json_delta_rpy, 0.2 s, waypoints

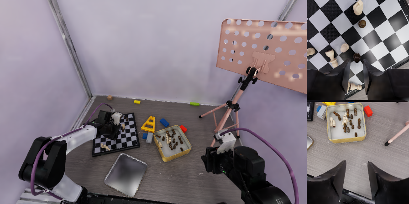R 183 -239 266, 80 29 -52, 34 -94 0, 45. L 357 241 58, 54 -17 -82, -30 -96 1, 26. Camera -89 -22 828, 71 5 -71, 9 -100 3

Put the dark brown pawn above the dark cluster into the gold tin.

{"right": {"position": {"x": -0.2, "y": -0.2, "z": -0.2}, "rotation": {"roll": -0.1, "pitch": 0.1, "yaw": 0.0}}, "left": {"position": {"x": 1.6, "y": -0.5, "z": -13.4}, "rotation": {"roll": 0.2, "pitch": 0.8, "yaw": -0.1}, "grip": 0.31}}
